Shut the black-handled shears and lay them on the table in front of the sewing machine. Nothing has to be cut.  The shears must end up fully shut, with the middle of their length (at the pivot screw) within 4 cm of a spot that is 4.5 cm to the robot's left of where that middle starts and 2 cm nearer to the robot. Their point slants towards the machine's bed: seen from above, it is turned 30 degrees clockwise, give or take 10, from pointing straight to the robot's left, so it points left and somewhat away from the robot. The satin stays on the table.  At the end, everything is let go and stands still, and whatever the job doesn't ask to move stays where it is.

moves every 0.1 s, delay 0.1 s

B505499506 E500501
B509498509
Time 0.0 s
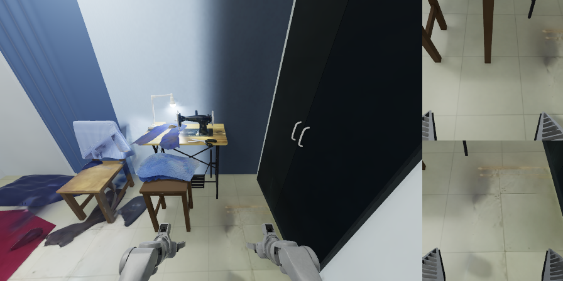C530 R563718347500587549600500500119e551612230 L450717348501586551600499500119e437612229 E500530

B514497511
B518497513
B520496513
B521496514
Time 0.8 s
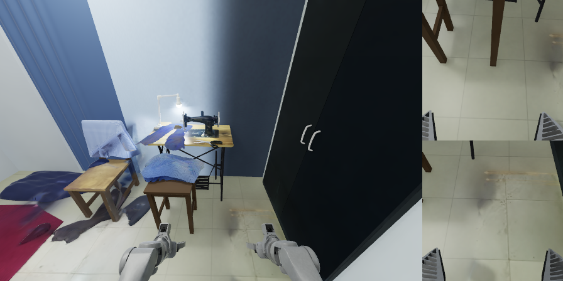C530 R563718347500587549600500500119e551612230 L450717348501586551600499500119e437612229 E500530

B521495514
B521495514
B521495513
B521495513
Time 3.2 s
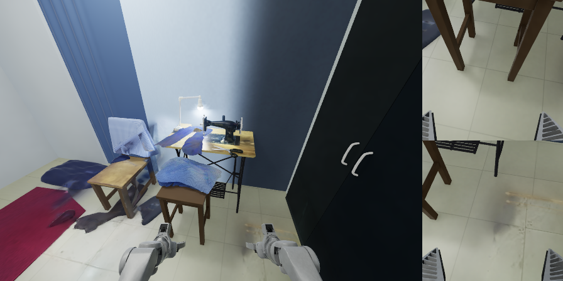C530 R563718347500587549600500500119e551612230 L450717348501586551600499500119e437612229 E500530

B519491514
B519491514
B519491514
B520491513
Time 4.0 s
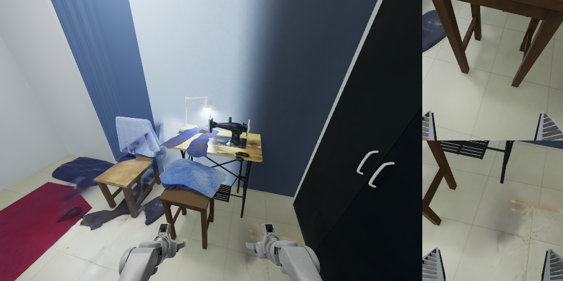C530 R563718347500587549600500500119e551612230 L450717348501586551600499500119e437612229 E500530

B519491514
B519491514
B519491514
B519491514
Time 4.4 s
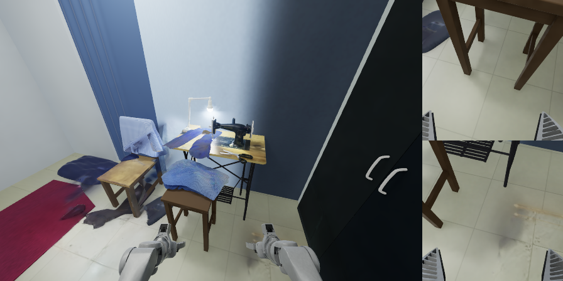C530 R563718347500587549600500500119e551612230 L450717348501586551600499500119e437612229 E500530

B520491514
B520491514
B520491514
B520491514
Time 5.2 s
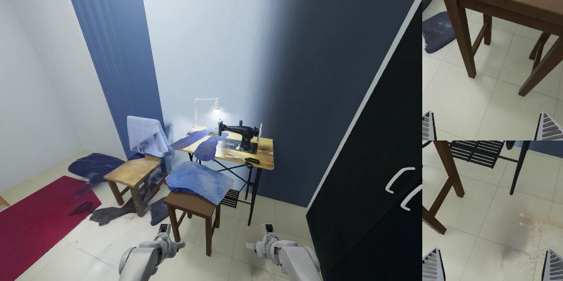C530 R563718347500587549600500500119e551612230 L450717348501586551600499500119e437612229 E500530

B519491513
B519490514
B518489514
B518488514
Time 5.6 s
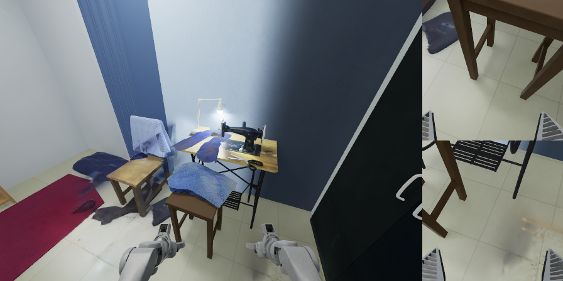C530 R563718347500587549600500500119e551612230 L450717348501586551600499500119e437612229 E500530

B518488514
B518488514
B518488514
B518488514
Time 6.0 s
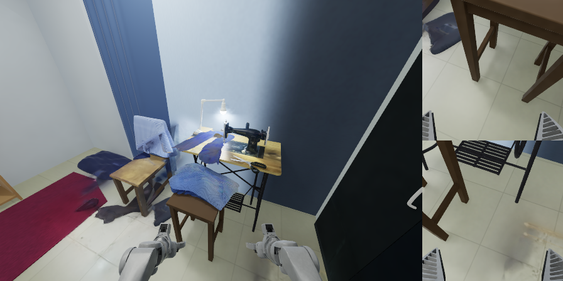C530 R563718347500587549600500500119e551612230 L450717348501586551600499500119e437612229 E500530

B518488514
B518488514
B517488514
B517487513
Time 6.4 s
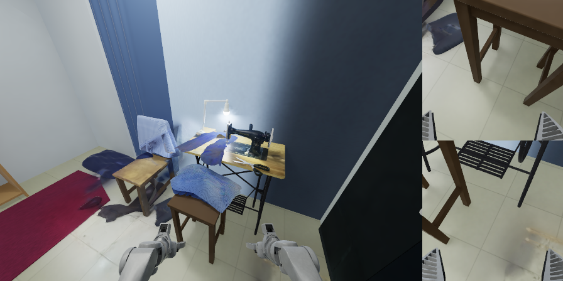C530 R563718347500587549600500500119e551612230 L450717348501586551600499500119e437612229 E500530

B517487513
B517487514
B518488514
B518488514
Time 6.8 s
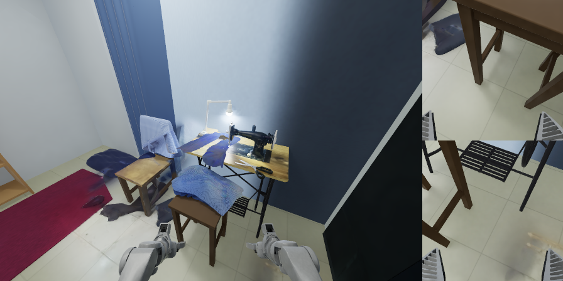C530 R563718347500587549600500500119e551612230 L450717348501586551600499500119e437612229 E500530

B518488514
B518488514
B517488514
B517488514
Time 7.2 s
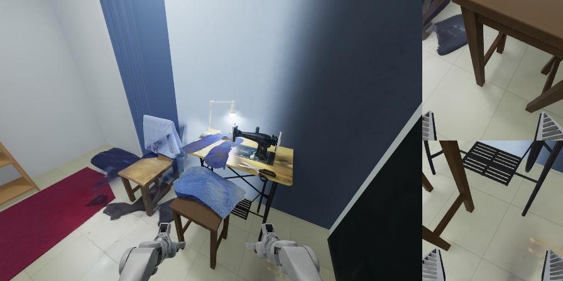C530 R563718347500587549600500500119e551612230 L450717348501586551600499500119e437612229 E500530

B517488514
B517488514
B518488514
B518487513
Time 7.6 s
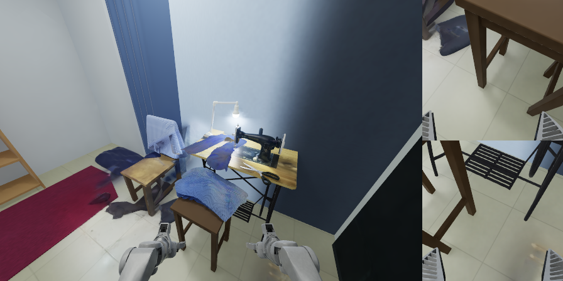C530 R563718347500587549600500500119e551612230 L450717348501586551600499500119e437612229 E500530

B518487513
B518487513
B517488514
B513490510
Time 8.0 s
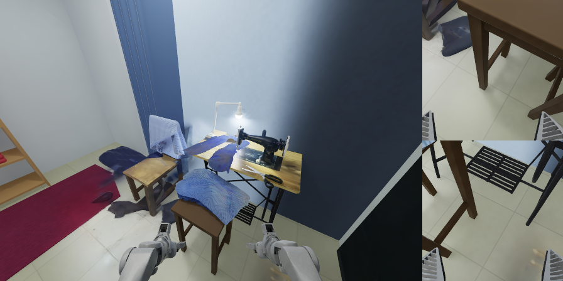C530 R563718347500587549600500500119e551612230 L450717348501586551600499500119e437612229 E500530

B509493506
B505495503
hold
hold
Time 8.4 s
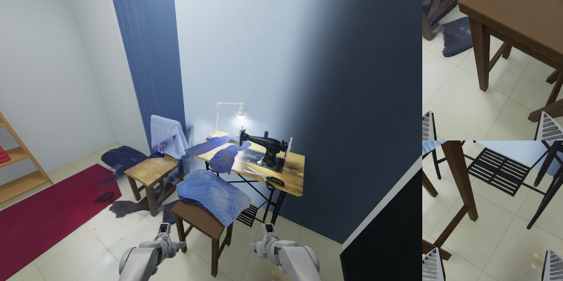C530 R563718347500587549600500500119e551613230 L450717348501586551600499500119e437612229 E500530

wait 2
R501489501500498500500
R501478502500496500500
R503461504501492500500
R503451505501490500500
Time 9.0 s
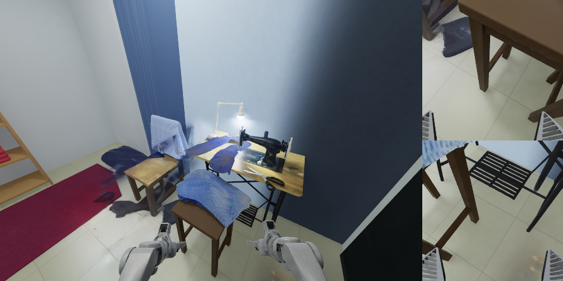C530 R564712349498587550600500504119e555613230 L450717348501586551600499500119e437612229 E500530

R509441509501488499500
R510436513500487500500
R516434522501487499500
R522434528502487499500
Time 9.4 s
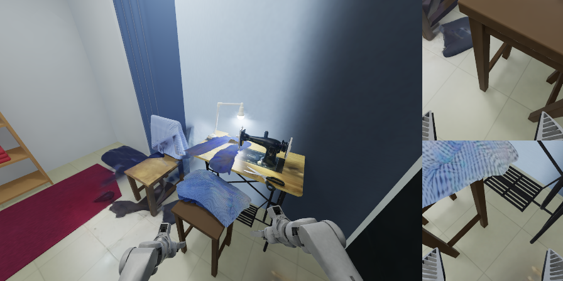C530 R565690352488587549598502521119e570612233 L450717348501586551600499500119e437612229 E500530

R526437534502487499500
R535440538501488496500
R544441546501487496500e583445556
R552442555503487495500e570438552
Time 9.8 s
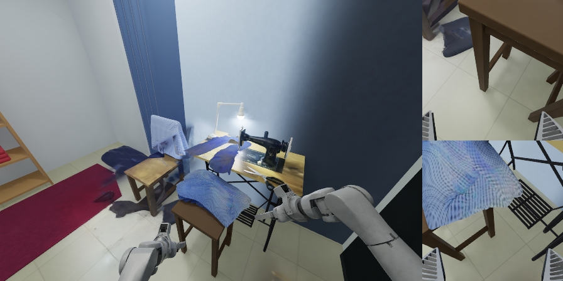C530 R570668362477586546592504539119e597603248 L450717348501586551600499500119e437612229 E500530

R549453558503488497500
R547459560503488498500
R545465559505491498500
R539468557505492499500
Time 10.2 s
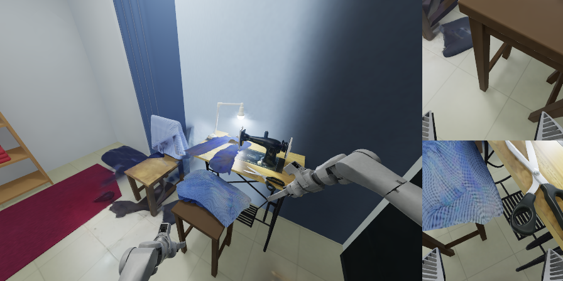C530 R586656381471586541583502555119e615583266 L450717348501586551600499500119e437612229 E500530

R525480541503494500500
R518481534504496500500
R506491517502498501500
R500495508
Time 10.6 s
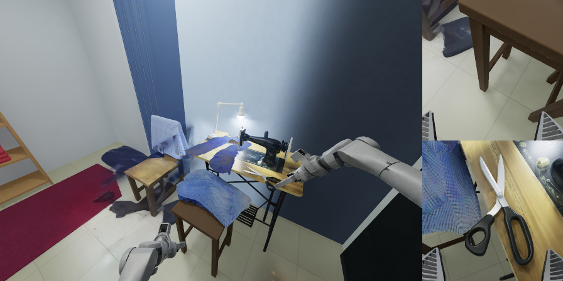C530 R596650394468585542579499561119e615576276 L450717348501586551600499500119e437612229 E500530

R498498502
hold
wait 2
R498506503
R497512505499501499500
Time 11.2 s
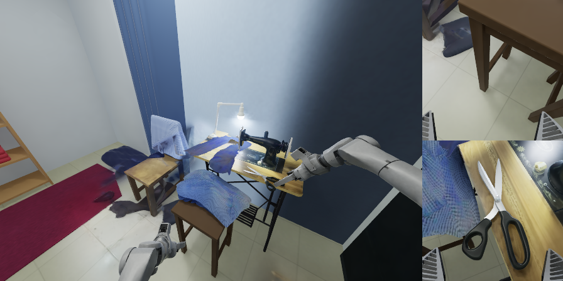C530 R596649395468585542579500561119e614576278 L450717348501586551600499500119e437612229 E500530

R496518508499502498500
R496522511498503498500
R494525511498502498500
R493522512
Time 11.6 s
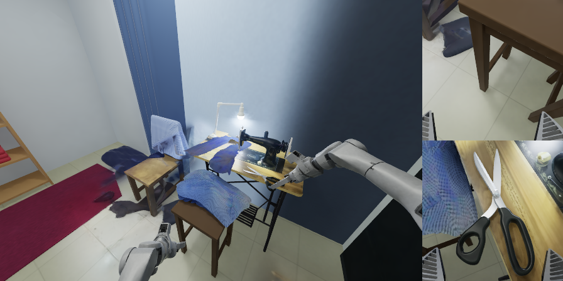C530 R594657398471586541580499560119e610578282 L450717348501586551600499500119e437612229 E500530

R493517511
R495514509
R497509507
R498506505
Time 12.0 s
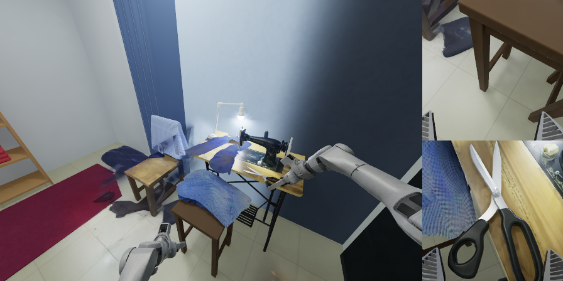C530 R592664402471587540580499559119e605580285 L450717348501586551600499500119e437612229 E500530

R499500503500501500476
R500497502500501500476
R501497501500501500460
R501498501500501500467
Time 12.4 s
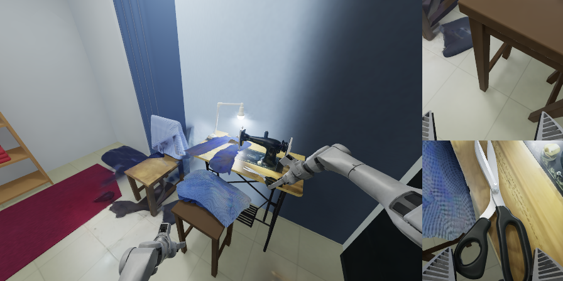C530 R592665402471587541581499559086e604581286 L450717348501586551600499500119e437612229 E500530

R501499501500501500481
R502499501500501500490
R502499501500501500491
R501499501500500500491
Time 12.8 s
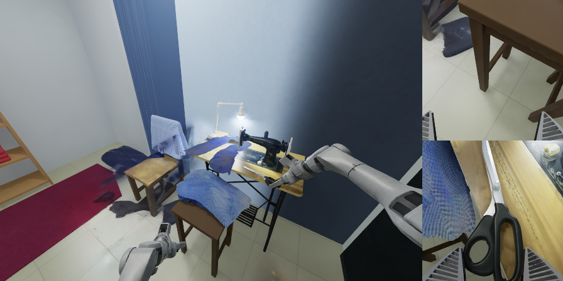C530 R592665402472587540581499559070e604581286 L450717348501586551600499500119e437612229 E500530

R501496500
R500494500
R500491500
R500487501
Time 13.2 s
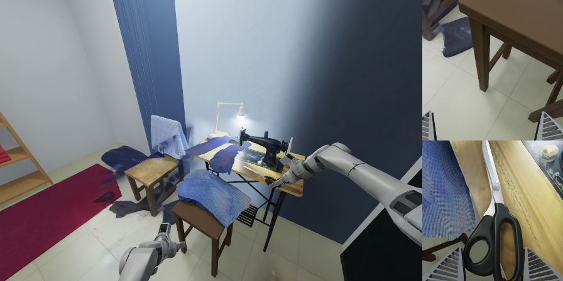C530 R592664402472587540581499559070e604580286 L450717348501586551600499500119e437612229 E500530

R500490501
R500495501
R500498500
R500498500
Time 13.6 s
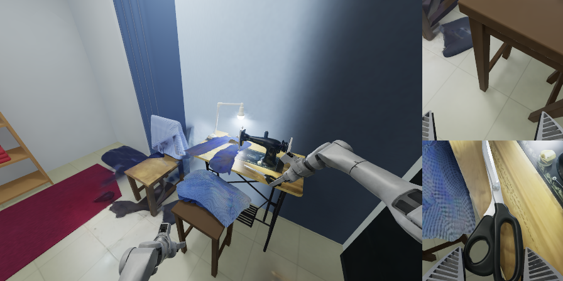C530 R592661402472587540581499559070e605580286 L450717348501586551600499500119e437612229 E500530

R500498500
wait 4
R494499501500503500490
R487498503500506499490
R477503502499510499490
R470506502498512499490
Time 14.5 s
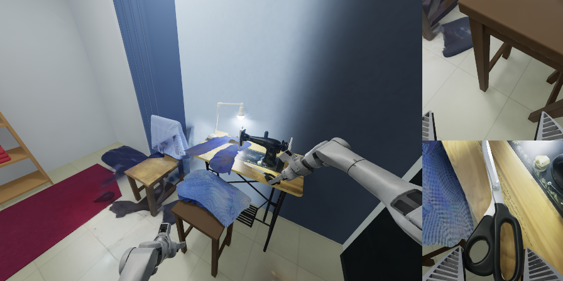C530 R590659404475587543585498553070e603580287 L450717348501586551600499500119e437612229 E500530

R473511499497509499490
R479514499498505500490
R490511499
R495510498
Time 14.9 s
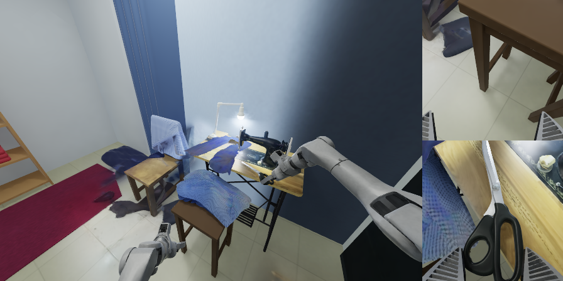C530 R581661406481588544590498544070e596584289 L450717348501586551600499500119e437612229 E500530

R500508498
R500507499
R500505500
R500504500
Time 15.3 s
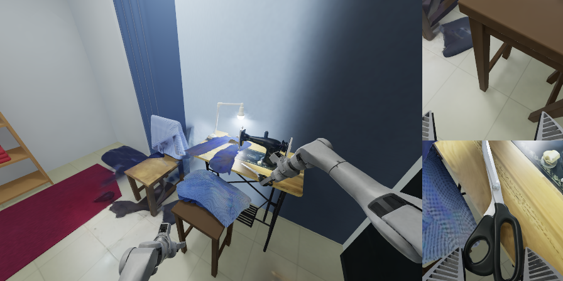C530 R581663405481588544590498543070e595585289 L450717348501586551600499500119e437612229 E500530

R500503500
R500503500
R499503500
R500502499
hold
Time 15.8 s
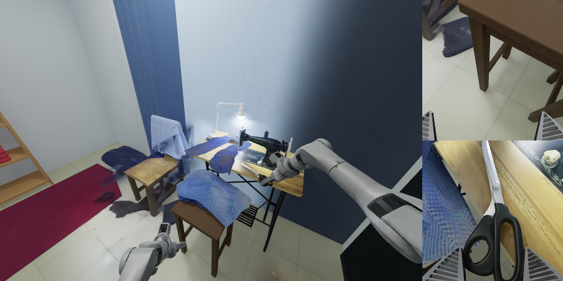C530 R581664405481588544590499543070e595585289 L450717348501586551600499500119e437612229 E500530

hold
hold
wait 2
R500500500500500500514
R500500500500500500508
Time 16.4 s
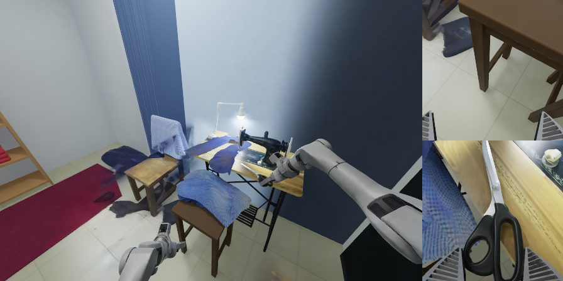C530 R581664405481588544590498543070e595586289 L450717348501586551600499500119e437612229 E500530

R500500500500500500519
R500499500500500500513
R502494497500500500508
R503489495
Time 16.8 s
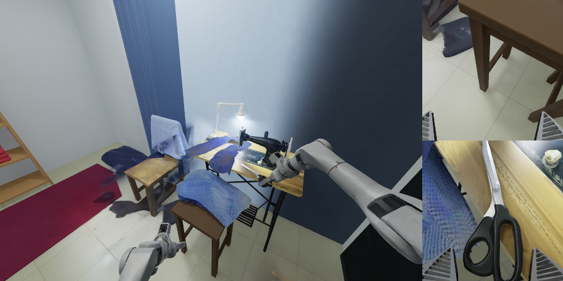C530 R581663405481588544590498544089e596585288 L450717348501586551600499500119e437612229 E500530

R505479490
R505471487
R506468485
R506469485
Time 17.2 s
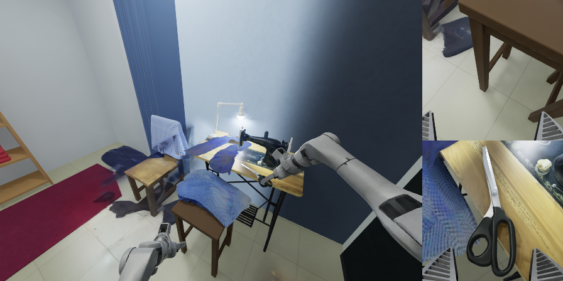C530 R582654402481588544590497544089e600584287 L450717348501586551600499500119e437612229 E500530

R504482490e514490497
R502494495e508493499
R503497500
R499497501
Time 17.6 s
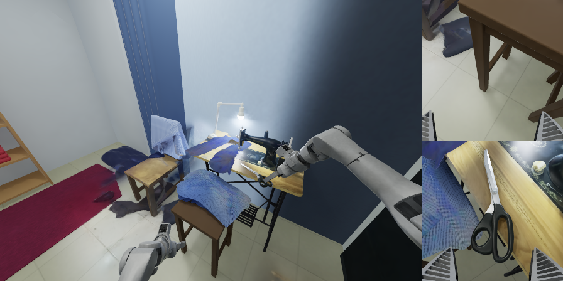C530 R584649398481588543590498543089e604581285 L450717348501586551600499500119e437612229 E500530

R499498501
R500498501
R500498501
hold
hold
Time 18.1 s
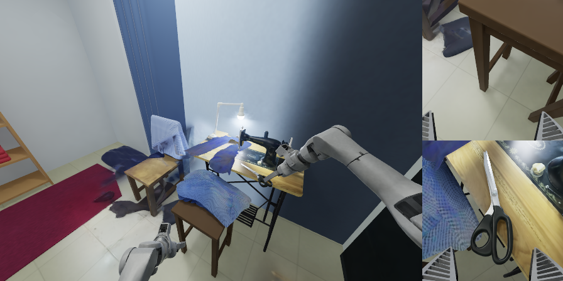C530 R584648399481588544590498543089e604581285 L450717348501586551600499500119e437612229 E500530

hold
hold
hold
hold
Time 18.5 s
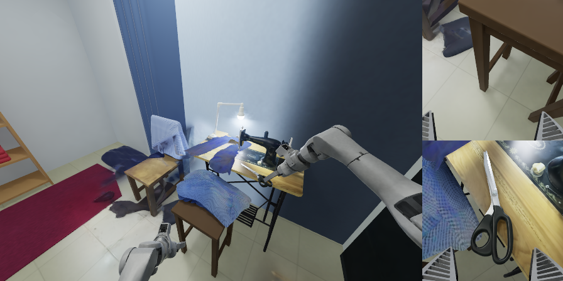C530 R584648399481588544590498543089e604581285 L450717348501586551600499500119e437612229 E500530

hold
hold
hold
hold
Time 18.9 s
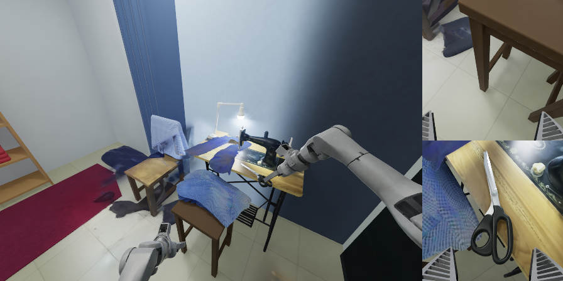C530 R584648399481588544590498543089e604581285 L450717348501586551600499500119e437612229 E500530

hold
hold
hold
hold
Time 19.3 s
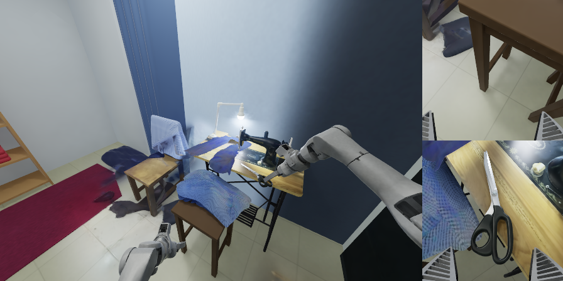C530 R584648399481588544590498543089e604581285 L450717348501586551600499500119e437612229 E500530

done
